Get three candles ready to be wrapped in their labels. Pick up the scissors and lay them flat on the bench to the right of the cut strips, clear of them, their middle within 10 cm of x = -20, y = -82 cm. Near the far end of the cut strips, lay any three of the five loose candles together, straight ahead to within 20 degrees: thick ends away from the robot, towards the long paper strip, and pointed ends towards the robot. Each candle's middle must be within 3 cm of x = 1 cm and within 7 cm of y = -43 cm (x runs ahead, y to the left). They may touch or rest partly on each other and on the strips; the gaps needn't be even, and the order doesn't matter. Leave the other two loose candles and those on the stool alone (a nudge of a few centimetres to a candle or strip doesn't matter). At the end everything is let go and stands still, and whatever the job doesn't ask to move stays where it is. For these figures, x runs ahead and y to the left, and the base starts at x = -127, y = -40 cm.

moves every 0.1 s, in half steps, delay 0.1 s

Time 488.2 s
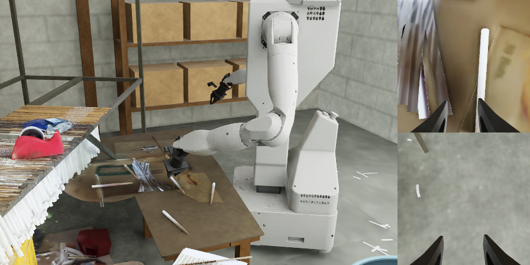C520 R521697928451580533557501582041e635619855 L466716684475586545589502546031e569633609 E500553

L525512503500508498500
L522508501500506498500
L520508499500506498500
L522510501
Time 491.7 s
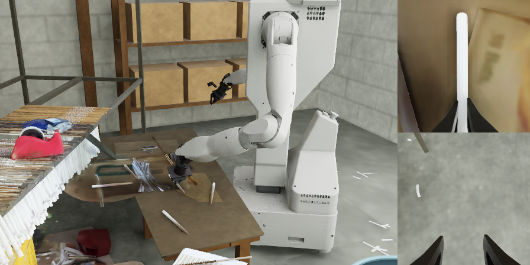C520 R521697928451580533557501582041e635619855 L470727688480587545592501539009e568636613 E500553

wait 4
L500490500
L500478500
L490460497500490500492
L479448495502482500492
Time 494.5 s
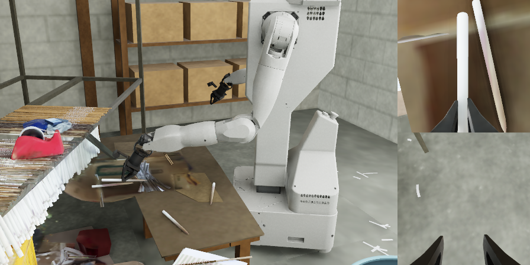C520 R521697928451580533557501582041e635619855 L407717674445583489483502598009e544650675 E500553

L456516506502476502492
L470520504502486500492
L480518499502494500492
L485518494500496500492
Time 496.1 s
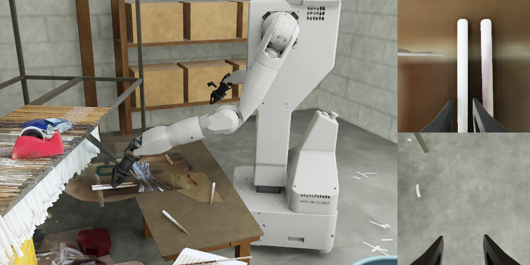C520 R521697928451580533557501582041e635619855 L398725675447583483470500595021e529643682 E500553

L501504494
L501504496
hold
hold
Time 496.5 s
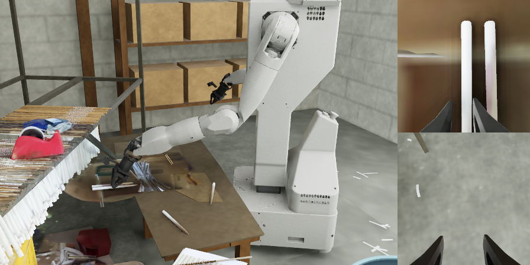C520 R521697928451580533557501582041e635619855 L398725675447583483470501595021e530644681 E500553

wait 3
L502482502501500506500
L506462503500500512500
L526458485499508508511
L550474465500518500511
L552486451498518498507
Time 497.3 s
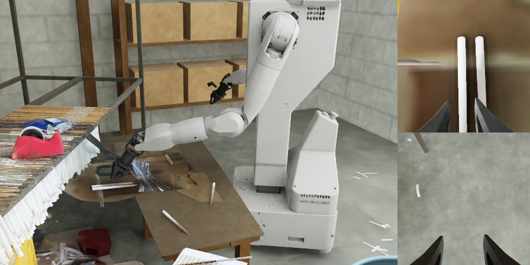C520 R522697928451580533557501582041e635619855 L400715675441580488477498597030e538647677 E500553

L554492435496518499500
L555494440498522496500
L557490442500526498500
L540498454498516498500e540504418
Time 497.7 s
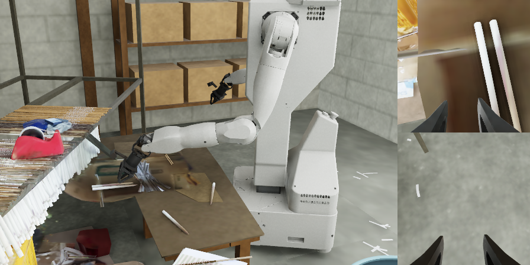C520 R522697928451580533557501582041e635619855 L409713666441580494489499599031e547651665 E500553

L544502450498516496500e537498413
L550502451499522496500
L553492445500526498500
L541502446496514499500
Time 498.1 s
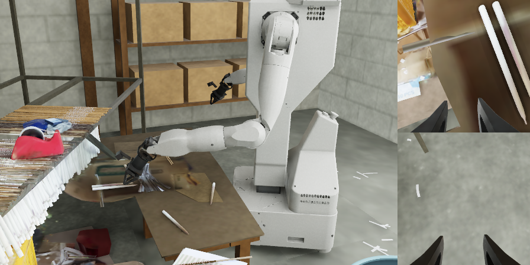C520 R522697928451580533557501582041e635619855 L418711658441581505506498600031e556650647 E500553

L545510446496514497500
L551506455500522498500e534470405
L559502456500528498500e538460388
L543502446496518499500e527464412
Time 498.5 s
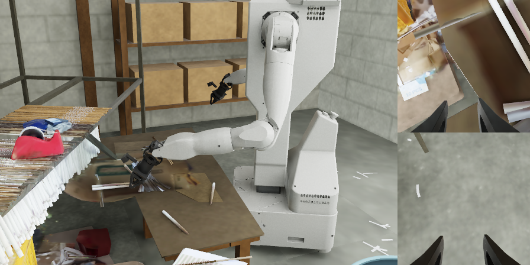C520 R521697928451580533557501582041e635619855 L427712652444582513519498598031e562645631 E500553

L544502434494518499500e527460414
L549502443498522498500
L558502450499526496500
L544508454498516496500
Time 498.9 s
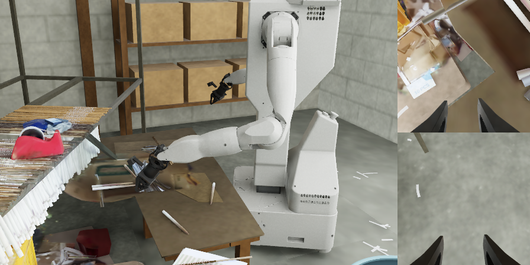C520 R521697928451580533557501582041e635619855 L433711641446582518531500595031e567639617 E500553

L543510454498516496500
L547508456498522498500
L558510450498526498500
L546510450496516497500
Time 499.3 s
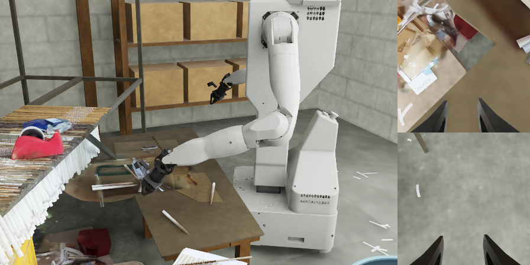C520 R522697928451580533557501582041e635619855 L443712634451583527547499589031e571630605 E500553

L544512450496516497500
L548510451498522498500
L558510448498526498500
L546514452496516497500
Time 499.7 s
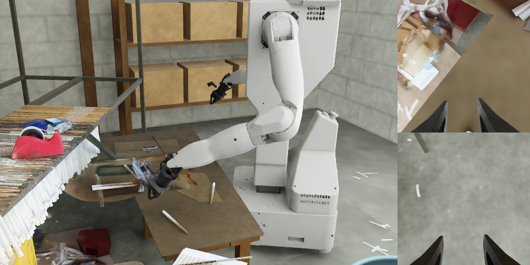C520 R521697928451580533557501582041e635619855 L451712625455583533559500581031e574622597 E500553

L542514450496516497500
L550514453498522496500
L560514450498526496500
L544514452496516497500
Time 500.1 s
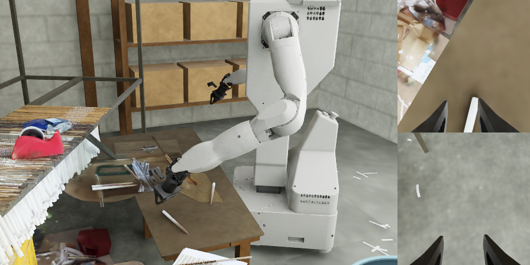C520 R521697928451580533557501582041e635619855 L460714618461584538570500572031e576615591 E500553

L542514450496514499500
L543514460498518498500
L546514462500520498500
L543518460498514496500
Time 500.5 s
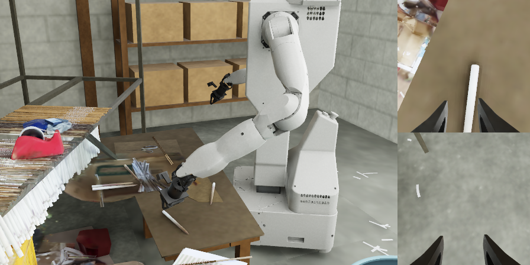C520 R521697928451580533557501582041e635619855 L468716610467585541578500563031e577609587 E500553

L532512464498508498500
L525510477498506498500
L522510483500506498500
L520510485
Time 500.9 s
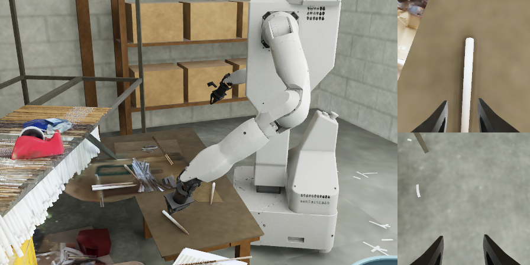C520 R521697928451580533557501582041e635619855 L472717605469586541581501559031e578607585 E500553

L516510486500504498500
L516510486
L514508486498502500500
L512506486498502500500
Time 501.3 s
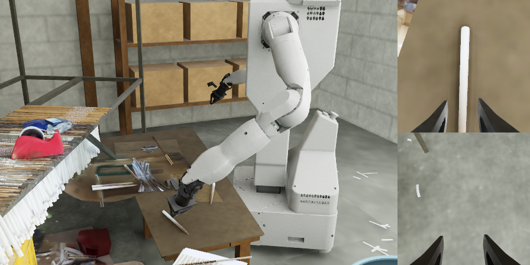C520 R521697928451580533557501582041e635619855 L474718603470586542582500557031e578606584 E500553

L513508490
L505504495
L504504498
L504504498
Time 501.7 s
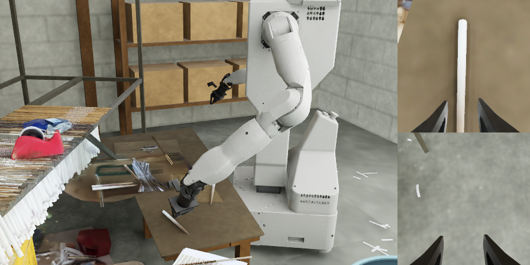C520 R521697928451580533557501582041e635619855 L476719602471586542583501556031e578606584 E500553

L502504500
L502504500
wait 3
L493514505500502500500
L487524512500504500500
L482528514
L480514521
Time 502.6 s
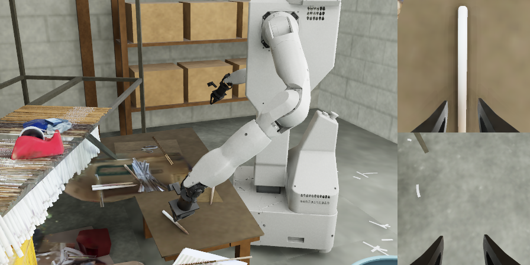C520 R521697928451580533557501582041e635619855 L475722600472587540583501555031e577607585 E500553

L488514518
L493516509
L493518507
L490516513502502500500
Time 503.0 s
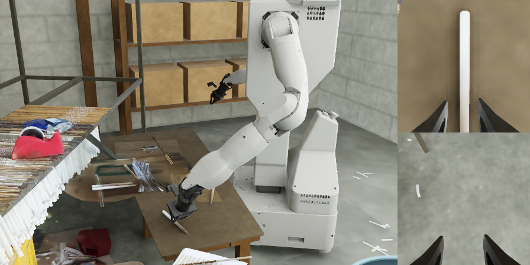C520 R521697928451580533557501582041e635619855 L474724602472587541583501555031e576610587 E500553

L494514513
L491512509
L493512509
L495512509502500500469
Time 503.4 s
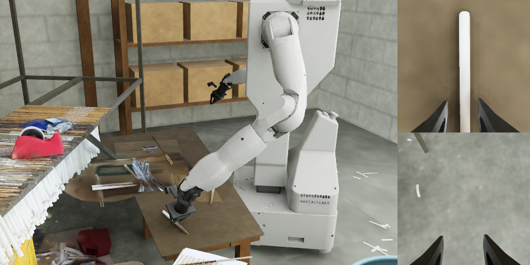C520 R521697928451580533557501582041e635619855 L473726603472587541584501554031e575612589 E500553

L497508510502500500469
L497504508500500500482
L497502506500500500492
L499504504500500500492
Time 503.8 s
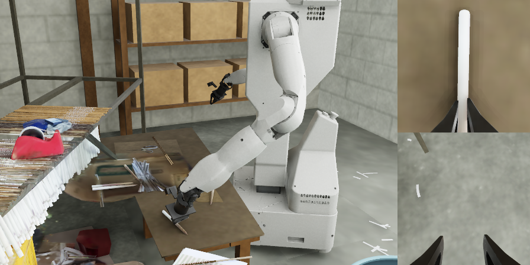C520 R521697928451580533557501582041e635619855 L473727603473587542584500554009e575613590 E500553

L499504504500500500492
L499504504
L499504504
L501504504
L501504504
L501504504
L500504502
L500504502
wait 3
L500490500
L500478500
L490458513500494502492
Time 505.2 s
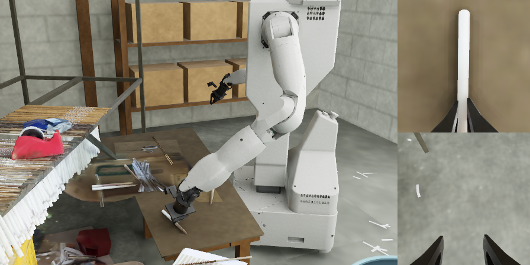C520 R521697928451580533557501582041e635619855 L473726606473586543584500554009e575613589 E500553

L482446518500488500492
L468448530500480502492
L461462545500476502492
L462474553500474502492
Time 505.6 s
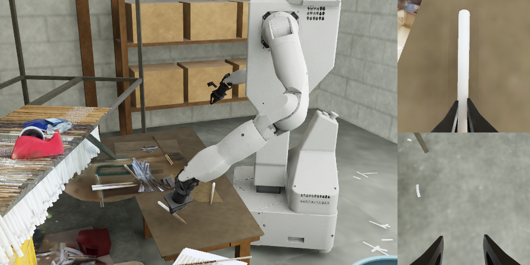C520 R521697928451580533557501582041e635619855 L467716611467586538576501565009e577611588 E500553

L466484563502476502492
L466492567504474499492
L462492561504474501492
L452488563502474504492
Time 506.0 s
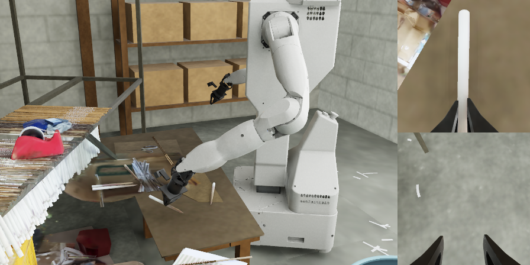C520 R521697928451580533557501582041e635619855 L463716622462587531563500578009e578617592 E500553

L441480562503472506492
L443482562502474504492
L448488563504474503492
L447490561504472503492
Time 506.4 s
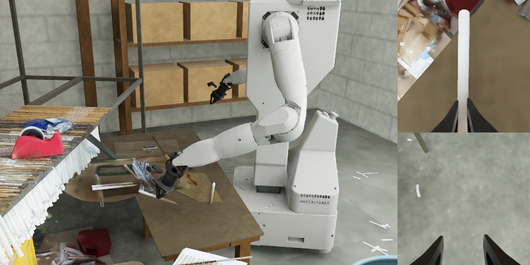C520 R521697928451580533557501582041e635619855 L453714633455586523548501588009e577628602 E500553

L445490561504474503492
L444490564504474503492
L439490560502472504492
L441492556502472504492
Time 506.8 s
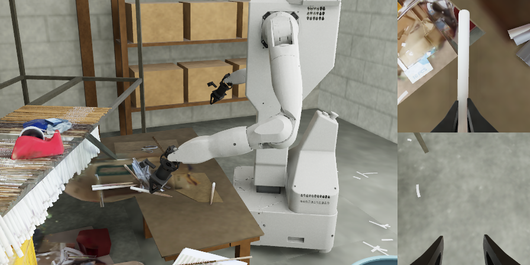C520 R521697928451580533557501582041e635619855 L443713644450585514530502595009e574638616 E500553

L441494558504474503492
L440498552504472501492e458538580
L439498546504472501492e453532575
L433494543502474504492
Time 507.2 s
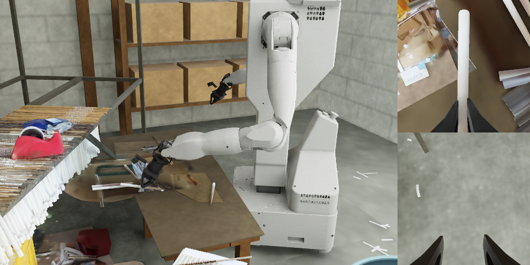C520 R521697928451580533557501582041e635619855 L433713655447584506511500599009e567647633 E500553

L433498541501472504492
L435502545502472502492
L433506543504474501492e438510581
L428508535502472504492e429500572
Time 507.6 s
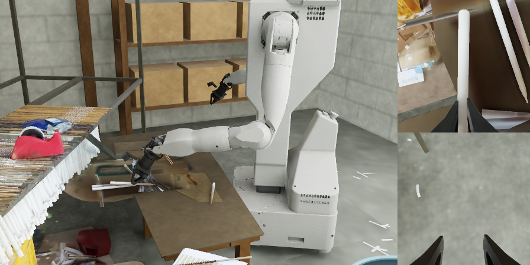C520 R521697928451580533557501582041e635619855 L421714663446584496493501600009e557651650 E500553

L426506522501472504492
L431512511500474502492
L437518508502478502492
L448520507502480502492
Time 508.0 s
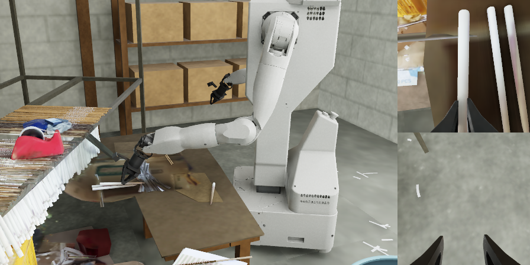C520 R521697928451580533557501582041e635619855 L409717667446583486476500597009e545650662 E500553

L467512498500486502492
L477514493500494500492
L481518490
L484522484
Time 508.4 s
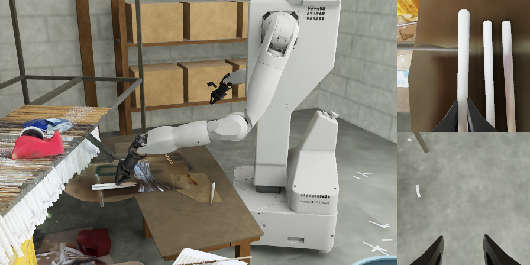C520 R521697928451580533557501582041e635619855 L404720668447583484470500595009e537647668 E500553

L484514488
L485510490
L491506489
L493508489
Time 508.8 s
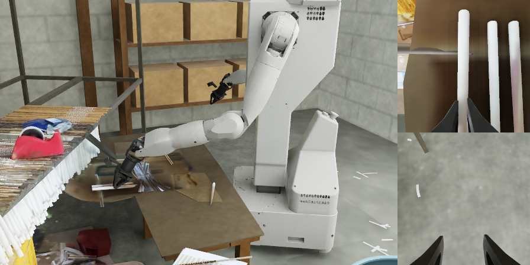C520 R521697928451580533557501582041e635619855 L402722667447583483470500595009e534646668 E500553

L493512491
L493516493
L495510493
L495504495500498500514
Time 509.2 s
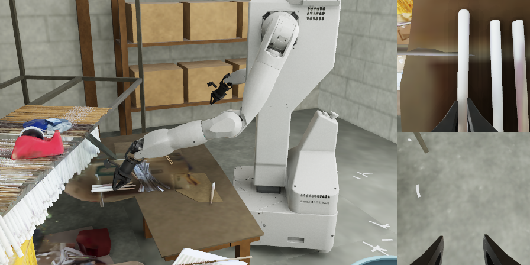C520 R521697928451580533557501582041e635619855 L401725667447583483470500595009e532645669 E500553

L497500492500498502514
L497500492498498502512
L499502490
L501504490
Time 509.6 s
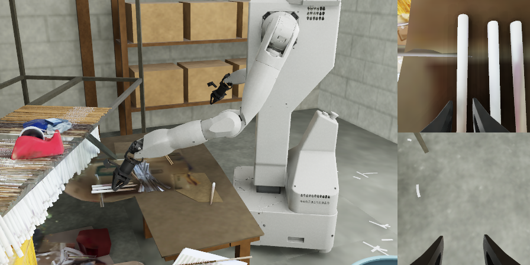C520 R521697928451580533557501582041e635619855 L401724667446583483470500595021e532645669 E500553

L501502492
L501504494
L499502496
Le499500490
L500502498
L500502500
L499500492
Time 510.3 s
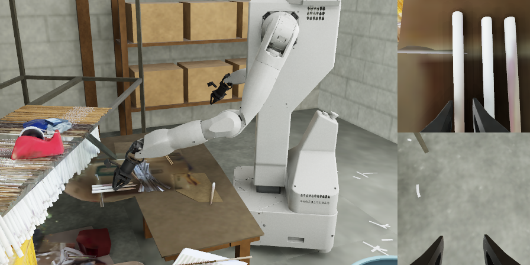C520 R521697928451580533557501582041e635619855 L401725669446583484470500595021e532645669 E500553

L499502494
hold
hold
hold
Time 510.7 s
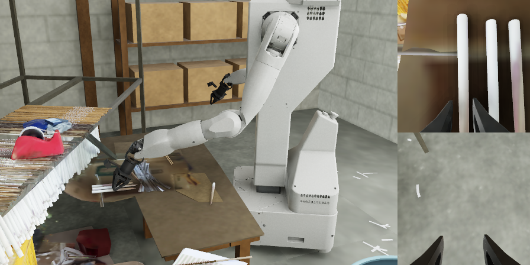C520 R521697928451580533557501582041e635619855 L401725668446583483470500595021e532645668 E500553

hold
hold
L502482502499500504500
L506462503497500510500
L533442504499506510511
